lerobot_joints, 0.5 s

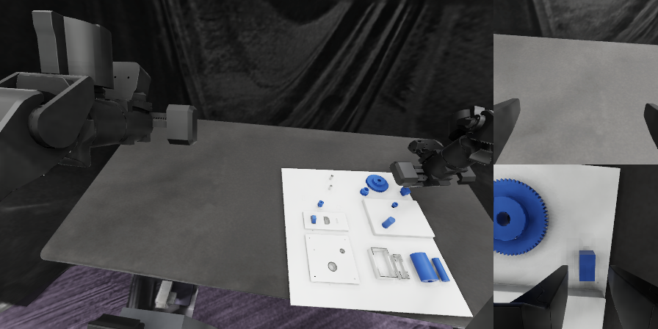R joints -20 124 102 -59 -4 -27, 430 -394 57, 17 2 -99, 12 -99 0, 27. L joints -2 69 74 -43 0 -1, 352 241 290, 79 -2 -62, -1 -100 2, 86. Camera 43 40 553, 64 7 -77, 10 -99 0
{"right_j1.pos": -20.2, "right_j2.pos": 123.9, "right_j3.pos": 102.2, "right_j4.pos": -59.3, "right_j5.pos": -4.4, "right_j6.pos": -26.8, "right_grip.pos": 32, "left_j1.pos": -1.6, "left_j2.pos": 68.9, "left_j3.pos": 74.0, "left_j4.pos": -43.4, "left_j5.pos": 0.0, "left_j6.pos": -1.4, "left_grip.pos": 100}

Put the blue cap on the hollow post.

{"right_j1.pos": -20.1, "right_j2.pos": 124.9, "right_j3.pos": 98.3, "right_j4.pos": -54.4, "right_j5.pos": -4.1, "right_j6.pos": -26.5, "right_grip.pos": 32, "left_j1.pos": -1.6, "left_j2.pos": 68.9, "left_j3.pos": 74.0, "left_j4.pos": -43.4, "left_j5.pos": 0.0, "left_j6.pos": -1.4, "left_grip.pos": 100}
